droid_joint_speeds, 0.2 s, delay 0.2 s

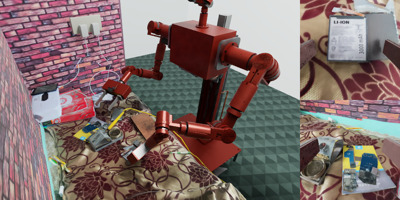R joints 110 -98 -89 -94 22 52 -29, 543 -162 150, 85 37 -37, 39 -92 0, 89. L joints -126 -86 128 -73 -45 76 41, 527 156 27, 13 -51 -85, -97 -25 1, 94. Camera 819 717 793, -46 -68 -56, -83 56 0

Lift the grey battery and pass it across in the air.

[0.00, 0.00, 0.00, 0.00, 0.00, 0.00, 0.00, 0.04, -0.03, -0.02, 0.01, 0.08, -0.03, -0.02, 0.07, 0.10]
